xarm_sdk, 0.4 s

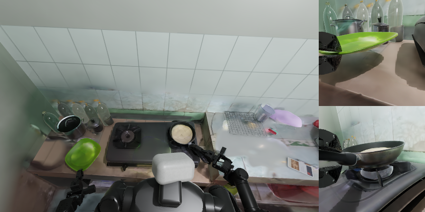R 406 -189 258, 55 78 -30, -27 -16 -95, 26. L 226 648 94, 88 28 -38, -36 -12 -93, 4. Camera -89 49 1310, 64 3 -76, 7 -100 3
right.set_servo_cartesian([405.7, -188.9, 258.2, -107.3, 7.1, -37.5])
right.set_gripper_position(240)
left.set_servo_cartesian([225.9, 647.5, 94.0, -112.1, -0.1, -72.1])
left.set_gripper_position(35)

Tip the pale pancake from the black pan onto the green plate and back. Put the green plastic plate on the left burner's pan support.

right.set_gripper_position(0)
left.set_servo_cartesian([226.6, 647.4, 101.1, -111.7, -0.1, -71.8])
left.set_gripper_position(0)
